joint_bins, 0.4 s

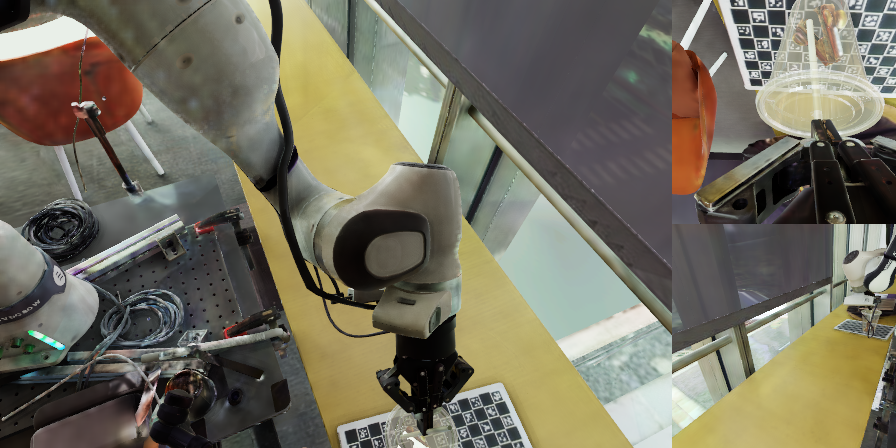R joints 3 33 -33 -114 -39 144 103, 508 -393 154, -19 -60 -78, 98 -15 -12, 4. Camera 356 -457 756, 21 56 -80, 94 -35 0

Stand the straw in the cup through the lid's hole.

128 128 128 128 128 129 128 75
